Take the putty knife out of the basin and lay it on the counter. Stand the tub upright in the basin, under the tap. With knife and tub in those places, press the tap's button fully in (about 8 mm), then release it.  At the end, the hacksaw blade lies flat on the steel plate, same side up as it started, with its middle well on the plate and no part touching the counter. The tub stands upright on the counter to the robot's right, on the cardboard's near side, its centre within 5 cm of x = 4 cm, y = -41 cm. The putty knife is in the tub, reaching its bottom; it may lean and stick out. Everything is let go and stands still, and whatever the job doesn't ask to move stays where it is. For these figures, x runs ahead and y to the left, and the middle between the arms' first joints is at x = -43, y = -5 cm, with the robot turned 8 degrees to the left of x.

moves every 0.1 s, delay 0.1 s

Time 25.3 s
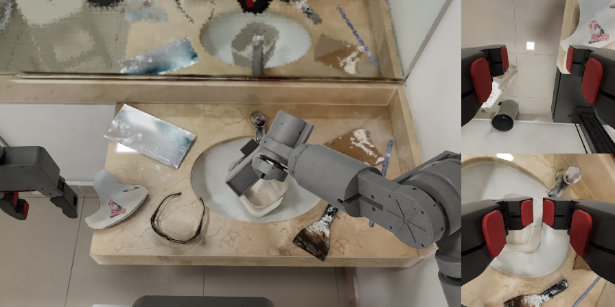C560 R523752399501582557572460557003e563618302 L389753354499600500600501500106e353688322

R508491537505497499496e512507517
R508500543
R506504535
R504504525
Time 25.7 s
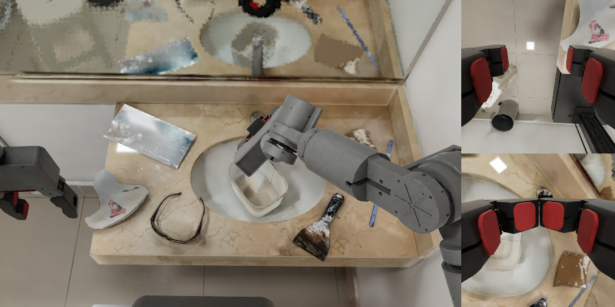C560 R527749414500579561570456557001e566620307 L389753354499600500600501500106e353688322

R502503512
R500503502
hold
hold
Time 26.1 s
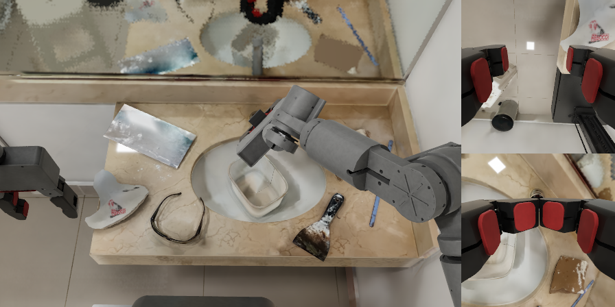C560 R528750418501579561570456557001e568624311 L389753354499600500600501500106e353688322

R500504503
R500508506
R500514510
R500518513
R500515510
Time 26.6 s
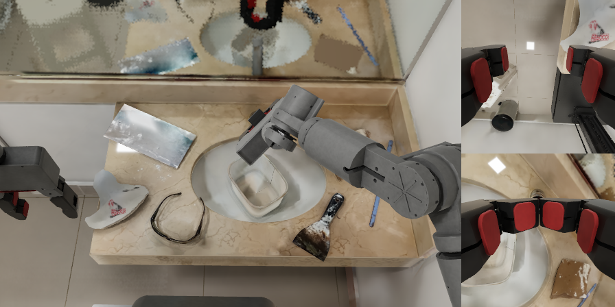C560 R527755422500580560570457557001e567627313 L389753354499600500600501500106e353688322

R500510507
R500508505
R500506505
R500505503e505507507
